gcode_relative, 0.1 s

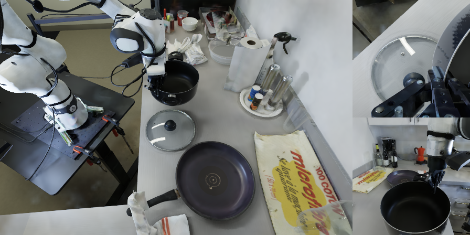R 389 215 179, -2 -2 -100, 17 98 -3, 5. Camera 733 -277 778, -27 54 -80, 90 44 -1

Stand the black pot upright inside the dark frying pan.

G91 G1 X9.7 Y-10.6 Z-0.1 A-0.2 B0.1 C-1.0 S0.0
